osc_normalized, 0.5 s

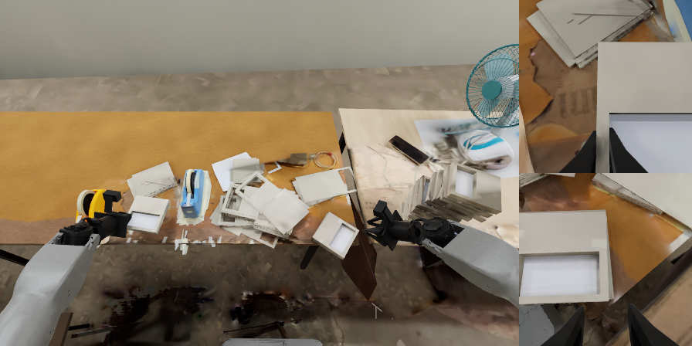R 479 -292 93, 40 51 -76, 79 -62 -1, 35. L 512 504 95, 63 -9 -77, -15 -99 -1, 9. Base. Head 0 56. Camera 159 61 887, 56 0 -83, 0 -100 0

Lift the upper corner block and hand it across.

[0.032, 0.035, -0.053, -0.002, -0.012, 0.011, 0.21, 0.023, 0.036, -0.186, -0.006, -0.006, -0.007, 1.00, 0.000, 0.000, 0.000, 0.000, 0.000]
